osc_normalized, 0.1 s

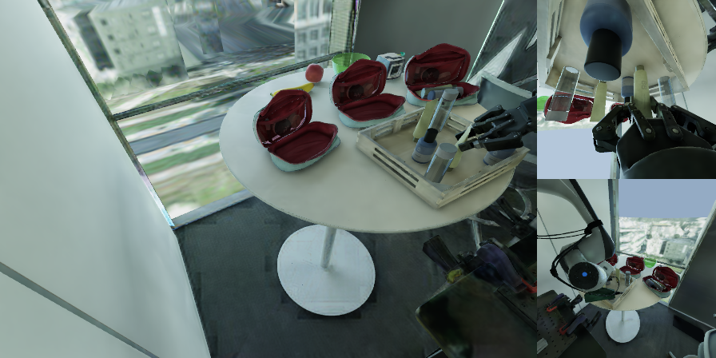R 413 -52 97, 53 55 -64, -72 69 0, 38. Camera 146 562 500, 67 -26 -70, -43 -90 -8

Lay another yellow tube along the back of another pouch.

[-0.003, 0.002, 0.009, 0.000, 0.000, 0.000, 1.00]
